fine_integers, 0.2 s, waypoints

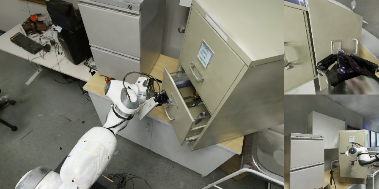R 628 -215 337, 55 -67 -51, -32 39 -86, 0. Camera 110 -346 1106, 51 30 -81, 50 -87 -1
62769,-21546,33706,-8250,23241,-13277,0

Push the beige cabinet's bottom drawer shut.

62807,-21533,33711,-8224,23245,-13271,0
